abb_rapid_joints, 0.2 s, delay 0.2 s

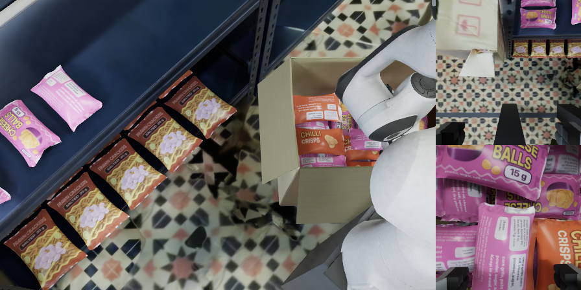R joints -72 86 8 -104 40 193 67, 135 -648 245, -1 0 -100, -74 68 1, 76. L joints 1 -38 0 -159 0 120 45, 329 272 868, 0 1 -100, 0 -100 -1, 78. Camera 139 -9 1316, 26 -28 -93, -73 -69 0
T_ROB_R: MoveAbsJ [-71.7,85.9,8.2,-104.4,39.6,193.0,67.4], vmax, fine, tool0;
T_ROB_R: g_MoveTo 76.0;
T_ROB_L: MoveAbsJ [0.6,-38.3,-0.4,-158.7,0.2,120.3,45.1], vmax, fine, tool0;
T_ROB_L: g_MoveTo 78.0;

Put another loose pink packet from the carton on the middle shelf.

T_ROB_R: MoveAbsJ [-71.6,85.4,8.7,-104.9,41.5,193.3,67.7], vmax, fine, tool0;
T_ROB_R: g_MoveTo 78.0;
